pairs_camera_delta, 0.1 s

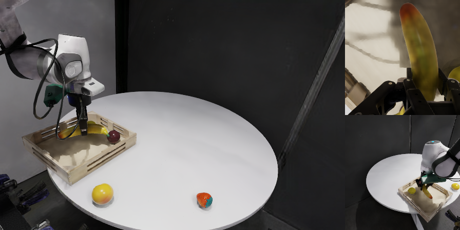R -341 58 796, -10 87 47, -39 -47 79, 33. Camera 532, 12 -88 -46

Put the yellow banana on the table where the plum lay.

position x=+52 y=-26 z=-54 rotation rx=-0.5 ry=-1.1 rz=+0.6 grip=-33
